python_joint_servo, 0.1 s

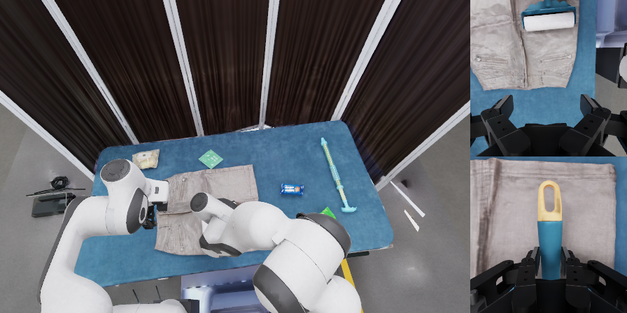R joints 35 11 5 -142 -21 143 99, 346 8 59, 2 -25 -97, -100 -8 0, 27. L joints 0 -40 1 -152 1 113 44, 338 252 313, 1 1 -100, -100 -2 -1, 85. Camera 45 -36 1181, 50 0 -87, -4 -100 -2
right.servo_j([0.608, 0.198, 0.089, -2.487, -0.372, 2.500, 1.724])
right.gripper.move(0.027)
left.servo_j([-0.007, -0.696, 0.017, -2.658, 0.016, 1.972, 0.766])
left.gripper.move(0.085)

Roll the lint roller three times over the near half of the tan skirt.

right.servo_j([0.606, 0.196, 0.065, -2.501, -0.415, 2.489, 1.738])
right.gripper.move(0.000)
